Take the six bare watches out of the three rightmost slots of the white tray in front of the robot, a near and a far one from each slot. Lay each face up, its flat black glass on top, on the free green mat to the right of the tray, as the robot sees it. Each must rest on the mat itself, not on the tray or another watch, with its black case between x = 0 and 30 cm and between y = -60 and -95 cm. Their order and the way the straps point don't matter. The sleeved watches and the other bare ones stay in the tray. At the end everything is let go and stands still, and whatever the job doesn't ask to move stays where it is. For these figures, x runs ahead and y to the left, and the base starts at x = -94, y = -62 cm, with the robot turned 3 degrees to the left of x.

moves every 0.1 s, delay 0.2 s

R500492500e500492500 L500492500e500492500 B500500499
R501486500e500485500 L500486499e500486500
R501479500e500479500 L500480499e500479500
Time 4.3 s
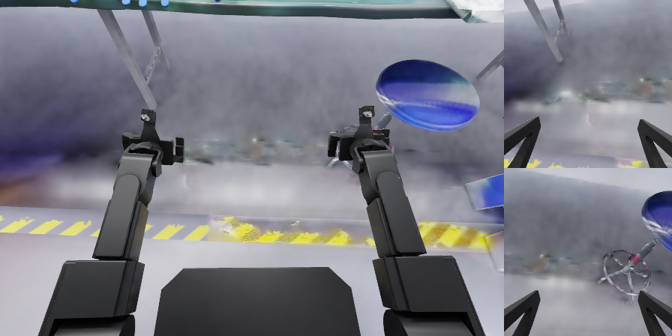C560 R570627351506550586599486501099e580607232 L436630345489554583599515503099e433606227

R501474500e500474500 L500474500e500474500
R501470500e500469500 L500470500e500470500
R501466500e500466500 L500466500e500466500
R501462500e500462500 L500462500e500462500
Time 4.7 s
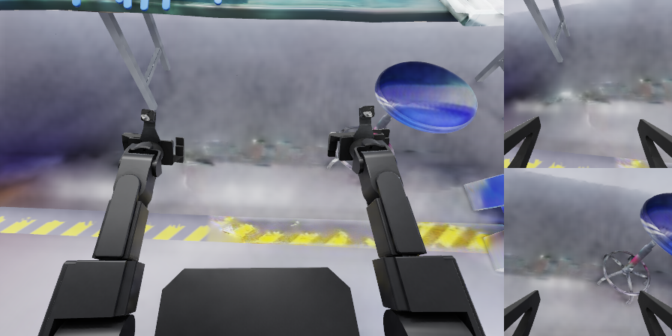C560 R570627350506550586599486501099e580607232 L436630345489554583599515503099e433607227

R500458501e500458500 L500460501e501458500
R501457501e500454500 L499459501e501454500
R502457502e500450499 L498459501e501450500
R503456502e499446499 L498458501e502446500
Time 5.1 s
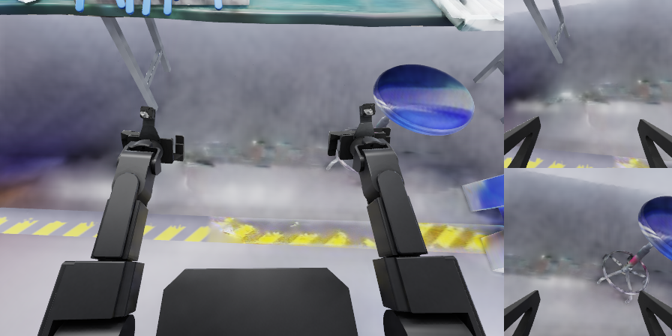C560 R569625350506551586599486501099e580607232 L436627344489555583599515503099e432607227

R503456502e498442499 L498459502e503443499
R502455503e496439499 L498458502e504439499
R502455503e495435499 L499458502e506436499
R502462503e494439499 L498464503e507439499
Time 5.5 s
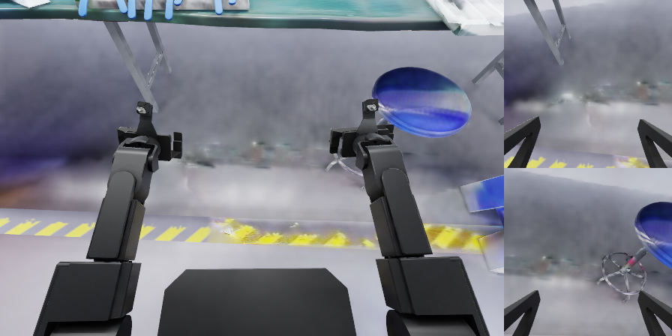C560 R569621350506552585599486501099e581607233 L436624344489555583599515503099e431606227

R502469503e493442498 L499471503e508442498
R503468502e493438497 L498470502e508438498
R503471502e493441497 L499474501e508441498
R503468502e493437497 L498470501e508437498
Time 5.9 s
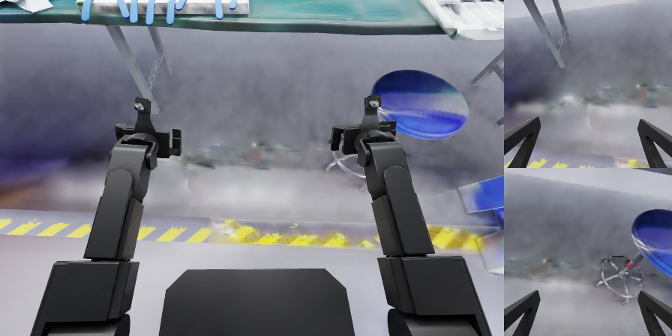C560 R569619350506551586599486501099e582607233 L436622344489554583599515503099e431606228

R503470502e493440497 L498473501e508440498
R503467502e493436497 L498469501e509437497
R503470502e493439497 L498472501e509440497
R503472502e493442497 L498474502e509443497
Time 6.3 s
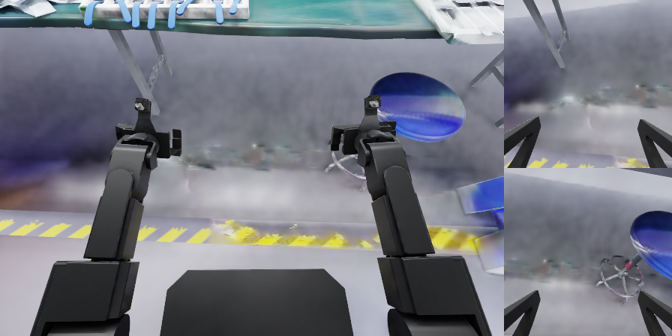C560 R569620350506551586599486501099e582607233 L437622344489555583599515503099e431606228

R503469502e493438497 L498471501e509439498
R503471501e493441497 L497474501e509442497
R503468502e493437497 L498470501e509438497
R503471502e493440497 L498473501e509441498
